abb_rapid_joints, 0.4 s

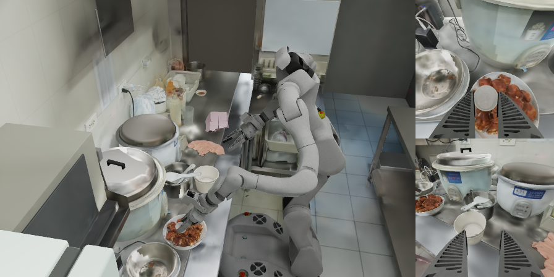R joints -118 -64 -7 -155 33 -14 -35, 273 -94 222, 74 35 -58, 43 -90 1, 73. L joints 82 42 -29 -119 -41 63 -11, 422 448 140, 57 -7 -82, -10 -99 1, 50. Camera 134 1563 1402, 12 -82 -56, -99 -15 0
T_ROB_R: MoveAbsJ [-118.2,-63.6,-7.0,-154.5,32.5,-13.9,-34.6], vmax, fine, tool0;
T_ROB_R: g_MoveTo 73.4;
T_ROB_L: MoveAbsJ [82.0,42.5,-28.8,-119.4,-41.2,62.9,-11.4], vmax, fine, tool0;
T_ROB_L: g_MoveTo 49.5;

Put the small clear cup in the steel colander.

T_ROB_R: g_MoveTo 74.3;
T_ROB_L: MoveAbsJ [75.5,44.6,-27.4,-111.1,-42.1,62.8,-10.1], vmax, fine, tool0;
T_ROB_L: g_MoveTo 44.8;
